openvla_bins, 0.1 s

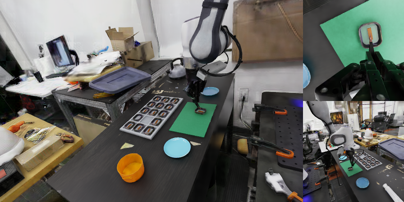R 209 -5 742, 18 85 50, -80 42 -42, 10. Camera 450, -22 -86 -47

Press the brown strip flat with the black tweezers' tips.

127 125 126 128 128 128 1
